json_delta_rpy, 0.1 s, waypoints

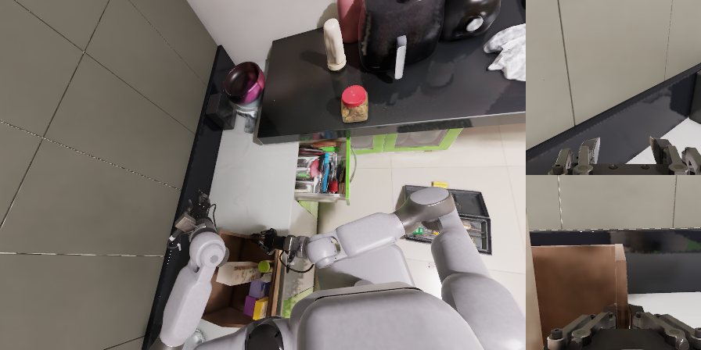R 293 348 28, 33 93 -18, 94 -34 0, 11. L 458 483 188, 77 48 -42, 53 -85 0, 51. Camera 149 -43 848, 41 31 -86, -13 -91 -39

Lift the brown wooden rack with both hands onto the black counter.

{"right": {"position": {"x": 47.6, "y": -15.7, "z": 0.4}, "rotation": {"roll": 0.1, "pitch": -0.1, "yaw": -4.0}, "grip": 0.00}, "left": {"position": {"x": 0.5, "y": -0.1, "z": -0.2}, "rotation": {"roll": 0.0, "pitch": 0.2, "yaw": -0.8}, "grip": 0.57}}
